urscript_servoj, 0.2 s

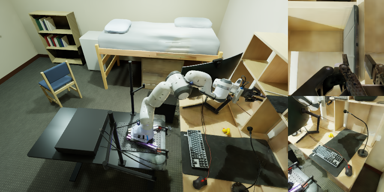R joints -1 25 19 -90 -119 129 29, 842 92 507, 89 -46 -1, -1 -1 -100, 32. Camera 50 -756 1233, -7 73 -68, 99 10 0
servoj([-0.0133, 0.4344, 0.3401, -1.5793, -2.0745, 2.2446, 0.4979])
rq_move(163)

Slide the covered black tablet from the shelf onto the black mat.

servoj([-0.0157, 0.4379, 0.3358, -1.5723, -2.0863, 2.2573, 0.5118])
rq_move(162)
